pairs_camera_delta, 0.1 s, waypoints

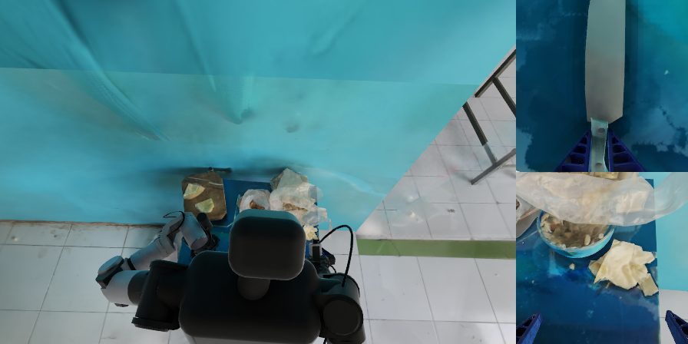R 201 311 1211, -9 -40 91, 100 -6 8, 103. L -195 348 1260, 9 51 85, 73 -61 29, 15. Camera 1277, 3 -53 -85

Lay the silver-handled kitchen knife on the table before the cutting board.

L: position x=+0 y=+1 z=+1 rotation rx=-0.1 ry=+0.1 rz=+0.0 grip=+20
